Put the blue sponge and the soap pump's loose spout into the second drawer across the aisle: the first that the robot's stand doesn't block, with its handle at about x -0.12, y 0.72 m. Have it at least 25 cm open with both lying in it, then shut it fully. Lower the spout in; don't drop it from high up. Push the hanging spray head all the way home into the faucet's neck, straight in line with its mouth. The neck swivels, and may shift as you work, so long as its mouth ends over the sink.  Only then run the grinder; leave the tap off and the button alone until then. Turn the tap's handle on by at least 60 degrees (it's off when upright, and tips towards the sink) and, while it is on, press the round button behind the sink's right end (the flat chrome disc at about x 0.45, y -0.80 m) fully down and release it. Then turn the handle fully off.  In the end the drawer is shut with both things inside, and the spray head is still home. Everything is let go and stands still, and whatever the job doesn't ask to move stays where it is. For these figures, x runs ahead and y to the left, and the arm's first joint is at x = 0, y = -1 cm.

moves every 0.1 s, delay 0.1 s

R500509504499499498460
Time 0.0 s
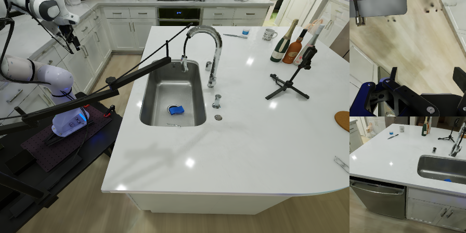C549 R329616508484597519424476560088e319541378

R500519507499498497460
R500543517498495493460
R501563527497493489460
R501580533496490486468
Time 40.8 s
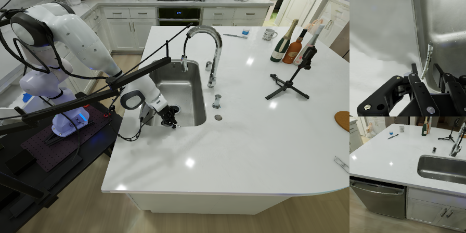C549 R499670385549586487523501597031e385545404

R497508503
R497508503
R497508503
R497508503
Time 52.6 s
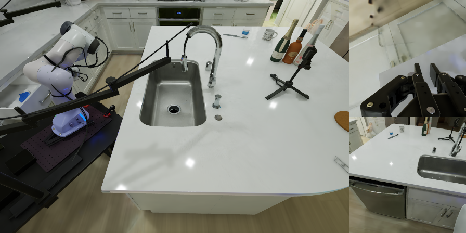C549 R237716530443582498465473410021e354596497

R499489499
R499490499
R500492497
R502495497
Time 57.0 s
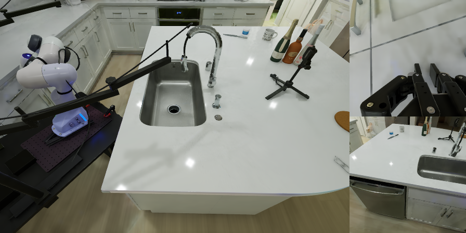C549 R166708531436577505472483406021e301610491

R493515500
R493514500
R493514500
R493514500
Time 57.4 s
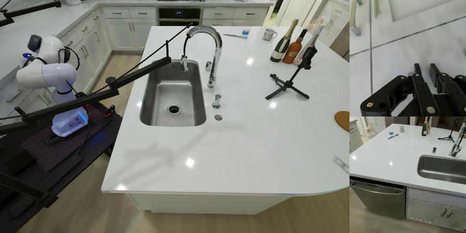C549 R166708531436577505472482406021e301610491

R493514500
R493514500
R499513501
R505513502499501499500
R515511504
R524509506
R549504511498502498500
R572499513498502498500
R591493513497504497500
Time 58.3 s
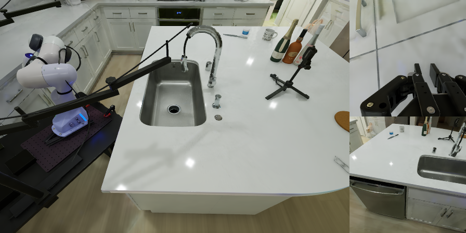C549 R171707534435576506470482406021e305608493

R602489510497505497500
R606486504495507496500
R606484498494508496500
R604482495494509496500
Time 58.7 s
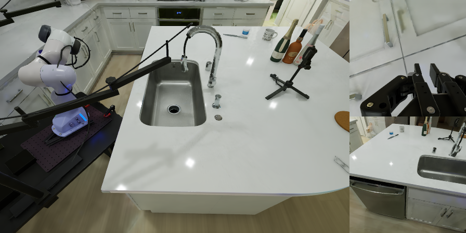C549 R196703542435576509465481408021e323598497

R601481494494510496500e561442487
R599480495494511496500e561446482
R598479496494511496500
R596477497493511496500
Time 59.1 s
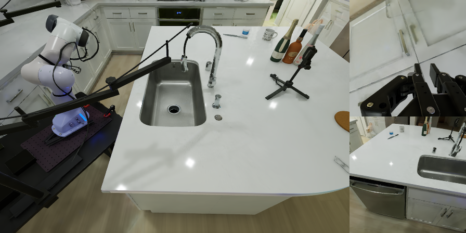C549 R225697545438577512457479412021e343584495

R594475497493511497500
R592476497493511498500
R592477498494510497500
R590477498494509497500
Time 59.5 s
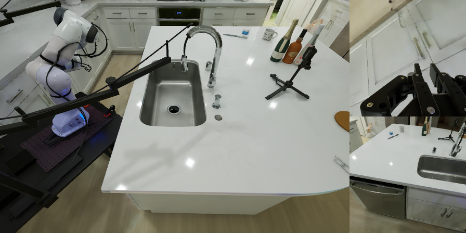C549 R254690548440579517446476420021e363575487

R589476498495509498500
R588474497495510498500
R587474497496511498500e548477440
R587473495497512498500e540474436
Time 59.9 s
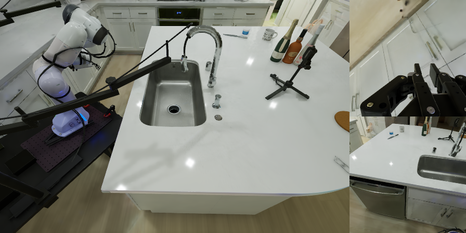C549 R282683549444580520436474427021e383570472

R587472493497513498500
R587471490498514498500
R587470489499515498500
R587469486500517498500
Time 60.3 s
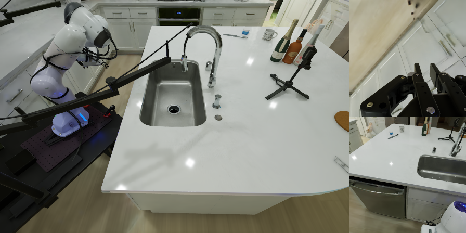C549 R309676549448581527426473438021e395564453

R587468485500518498500
R587468482501519497500
R587467481502520497500
R586467478503521497500
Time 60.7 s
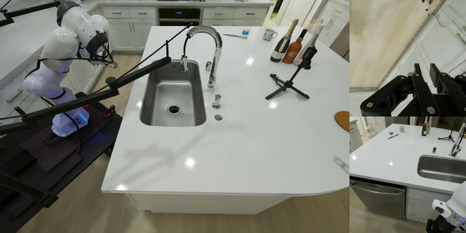C549 R335668545455581538415475453021e399559430

R586467477503522497500
R586466475504524497500e471478429
R586464474504526497500e466479432
R585463472505527497500
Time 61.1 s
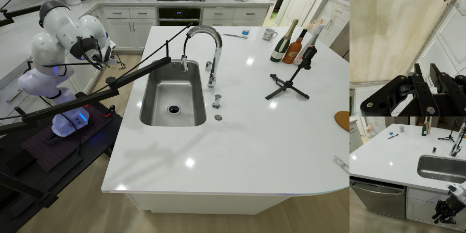C549 R361660537467580549406478473021e396554408

R586463472506528496500
R586462472508528496500
R587461472508527496500
R588461471508526495500
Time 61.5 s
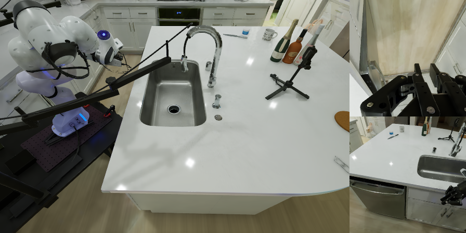C549 R386652527484579559402482497021e385550390

R589460471508526494500
R590459471508525493500
R590460470508524492500
R593460469507523490500
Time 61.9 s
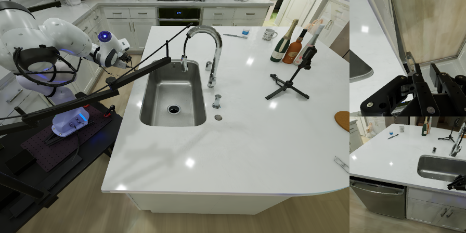C549 R410645516502575566403485521021e375548380

R596460469506522489500
R598460468505522489500
R599460467505521488500
R600461465505521488500
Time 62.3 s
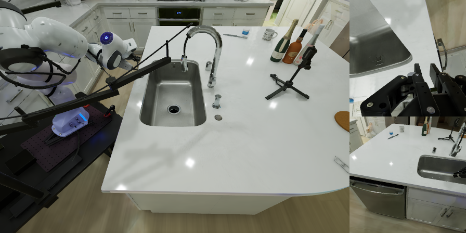C549 R434638506521571567409490539021e369546377

R601463463504520487500
R601464461503520487500
R601464460503519486500
R601464461503518486500
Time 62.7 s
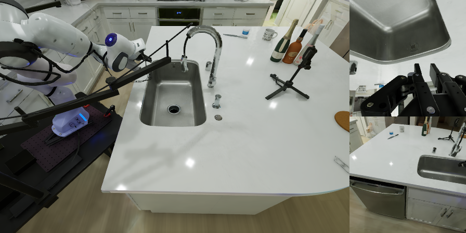C549 R459631494540565564417497555021e368544381

R601464462503518486500
R593465466502516487500
R585465470502515487500
R568469477501512489500
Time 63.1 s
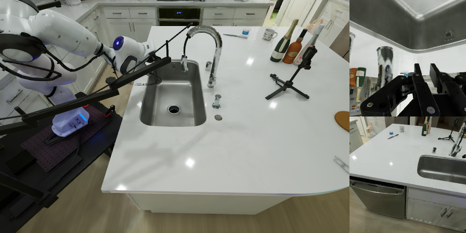C549 R483627482556559558426504568021e372543387

R553473483500509491500
R536478489500506493500
R524481493500504495500
R517485495500503497500
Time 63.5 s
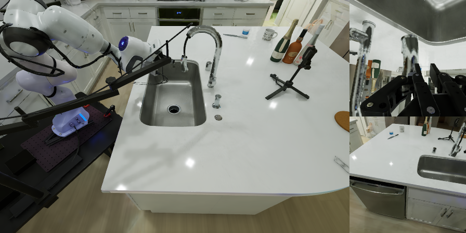C549 R495623478564554554432508573021e375542393

R514487495500502498500
R513488496501502498500
R513488496501502498500
R511490497
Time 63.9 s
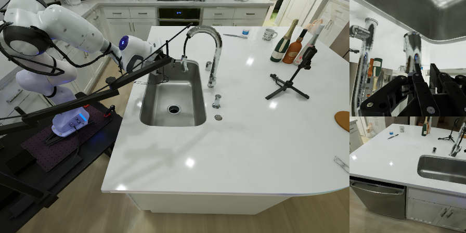C549 R497621478565554553433509573021e375542394

R507494498
R504498500
hold
hold
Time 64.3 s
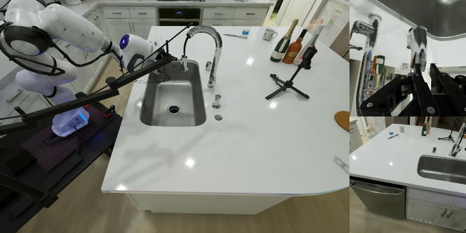C549 R499619477567552553434510574021e376542394

hold
hold
hold
R502503502500500500540
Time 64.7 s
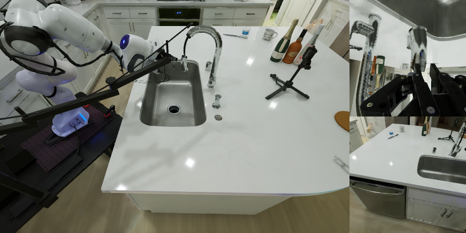C549 R500619477567552553434510574021e376542394

R505505505500500500540
R512511511500500500540
R519514517501500500540
R524518521501499500540
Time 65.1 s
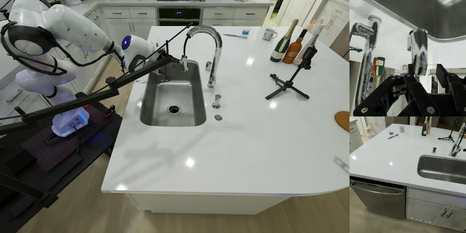C549 R501622478567553552434510575046e378543396

R526520524501499500535
R528522525502499500526
R529525526502499500517
R527525524502498500508
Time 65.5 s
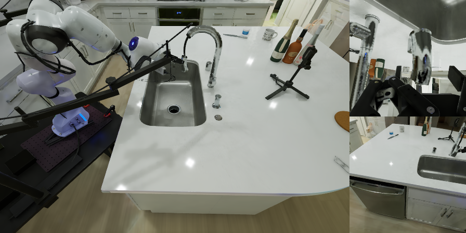C549 R508626484567554551434510575080e385546402

R525525522
R520522517
R515519512
R510515508
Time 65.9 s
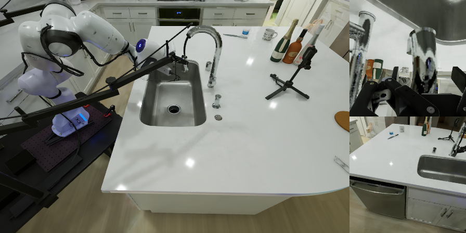C549 R515631490567553552434511574084e392550407

R505512505
R502511504
R501510503
R500510503
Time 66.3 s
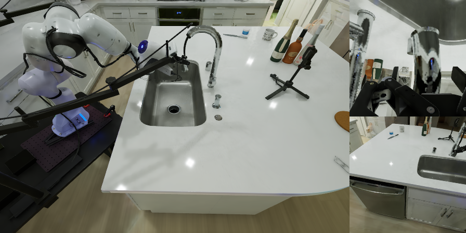C549 R517631491567553552434511574084e394552407

R500510503
R500510503
R500507502
R500503502
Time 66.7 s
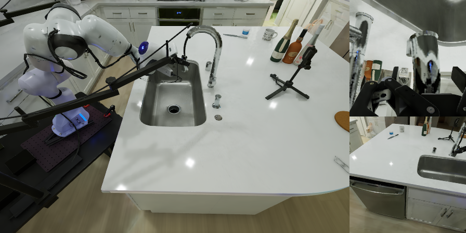C549 R516634491566553553433509574084e395553407

hold
R500498500
R500498500
hold
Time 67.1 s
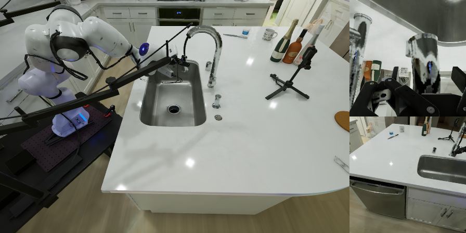C549 R517634491566553554433509574084e396554406

hold
hold
hold
R498499499500500500460
R498499499500500500460
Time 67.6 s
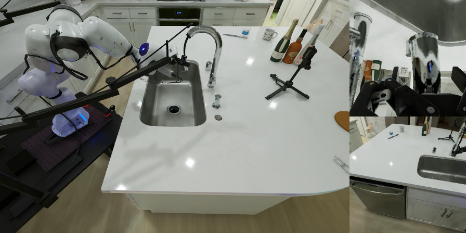C549 R517634492566553554433509574083e396554406

R498499499500500500460
R498499499500500500460
R498498499500500500460
R498498499500500500460
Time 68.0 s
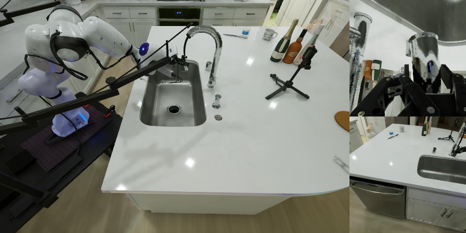C549 R517634492566553554433509574048e396554406

R496492500500501503460
R493486500501502505460
R487469502502505512460
R482454502503508518460
